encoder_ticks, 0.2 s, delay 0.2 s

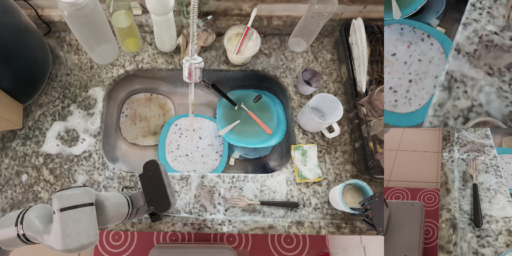R joints 7 61 -74 -66 -78 -110 74, 235 -373 231, 7 57 -82, 100 1 9, 7. L joints -44 -89 111 121 113 98 -187, 255 82 175, 10 -29 -95, -94 -33 0, 10. Camera 223 3 909, 29 1 -96, 1 -100 0
2130,2737,1211,1295,1166,799,2891,7,1542,1031,3313,3428,3330,3159,-77,10

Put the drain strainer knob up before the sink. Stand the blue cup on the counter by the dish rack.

2124,2762,1194,1305,1146,821,2867,0,1542,1025,3318,3425,3336,3158,-80,25
